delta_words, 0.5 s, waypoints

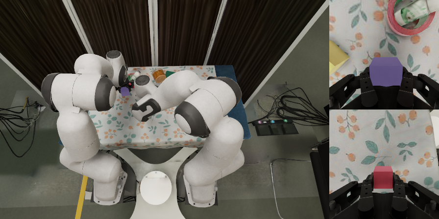R -100 1056 528, -1 100 0, -29 0 -96, 32. L -251 1056 682, 0 100 -1, 98 0 19, 47. Camera 1144, 0 89 46, 100 -1 0

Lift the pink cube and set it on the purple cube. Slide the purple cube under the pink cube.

R right 173 up 23 near 2 tipaway 0 close 32 L right 139 down 10 near 141 tipaway 0 close 39
